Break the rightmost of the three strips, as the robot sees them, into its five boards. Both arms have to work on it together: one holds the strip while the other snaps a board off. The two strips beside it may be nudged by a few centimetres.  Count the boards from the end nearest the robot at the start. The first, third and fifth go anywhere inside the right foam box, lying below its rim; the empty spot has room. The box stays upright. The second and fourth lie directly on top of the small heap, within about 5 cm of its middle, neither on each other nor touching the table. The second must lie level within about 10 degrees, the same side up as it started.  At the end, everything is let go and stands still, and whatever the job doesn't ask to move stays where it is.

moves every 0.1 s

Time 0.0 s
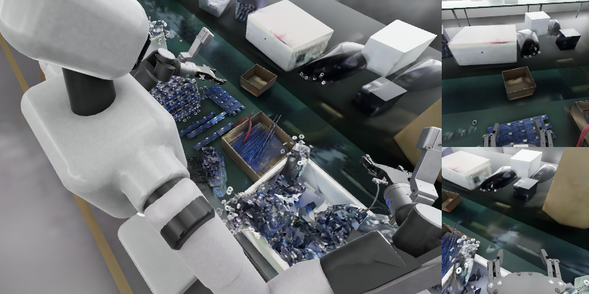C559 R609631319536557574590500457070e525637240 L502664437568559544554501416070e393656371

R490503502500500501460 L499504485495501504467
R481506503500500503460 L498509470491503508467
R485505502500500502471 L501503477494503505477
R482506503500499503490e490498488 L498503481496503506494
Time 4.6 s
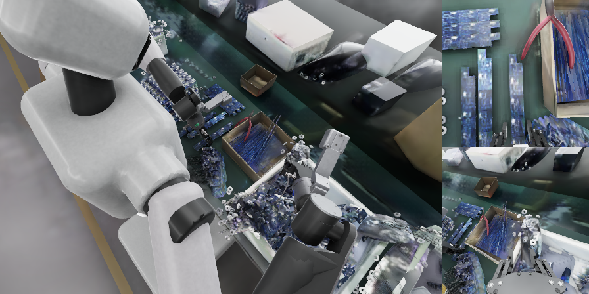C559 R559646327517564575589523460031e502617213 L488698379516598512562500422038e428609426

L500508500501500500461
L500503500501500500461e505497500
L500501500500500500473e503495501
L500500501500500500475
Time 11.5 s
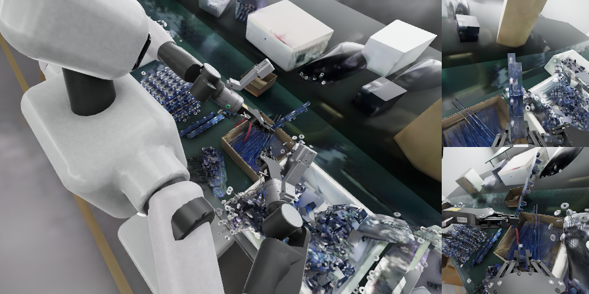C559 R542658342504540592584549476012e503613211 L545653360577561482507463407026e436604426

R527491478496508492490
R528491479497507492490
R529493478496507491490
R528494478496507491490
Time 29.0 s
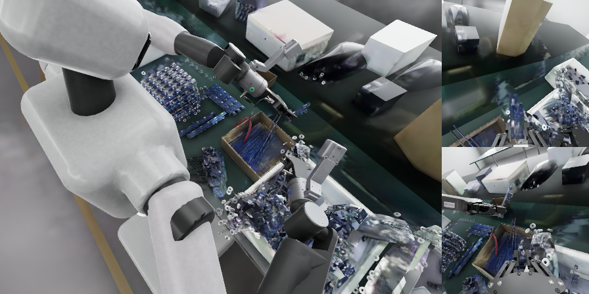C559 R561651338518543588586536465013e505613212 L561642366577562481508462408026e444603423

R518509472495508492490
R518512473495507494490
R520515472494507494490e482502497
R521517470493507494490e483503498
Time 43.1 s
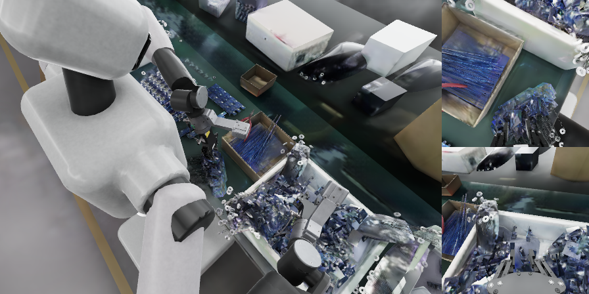C559 R572665307543557570581510442025e483613209 L498678353522597489466497406034e440601425

R492473491506497498500 L507466506497496494500
R496486494503499499500 L504481504499498496500
R499496496e492503502 L502493502
Re496505502
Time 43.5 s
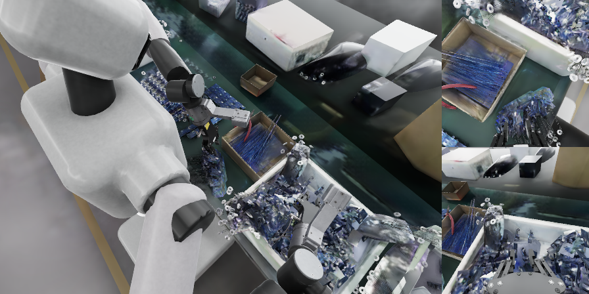C559 R570659305542554573582511444025e478611209 L499672354527596488468497405034e437598426

hold
hold
hold
hold
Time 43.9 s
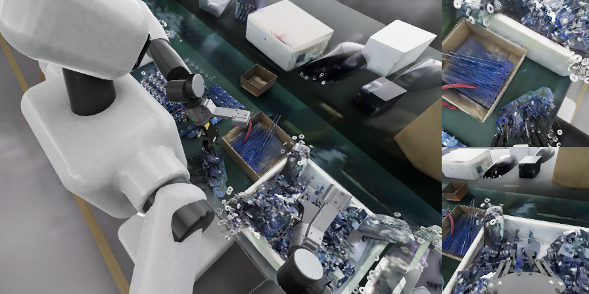C559 R570659305542553573582511444025e478612209 L499672354527596488468497405034e437598426

hold
hold
hold
hold
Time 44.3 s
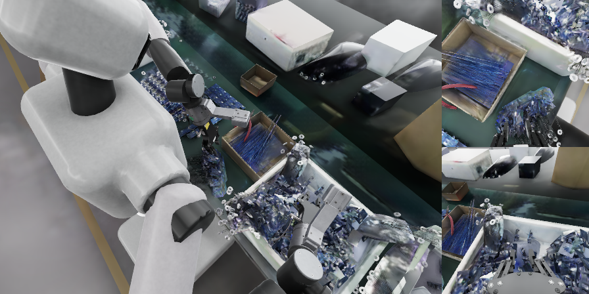C559 R570659305543553573582511444025e478612210 L499672354527596489468498405034e437598426

hold
hold
hold
hold
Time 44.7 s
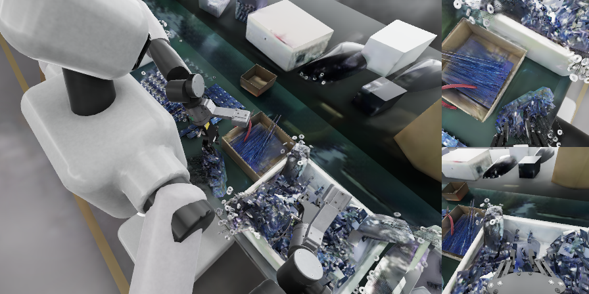C559 R570659305543553573582511444025e478612210 L499672354527596488468498405034e437598426

done
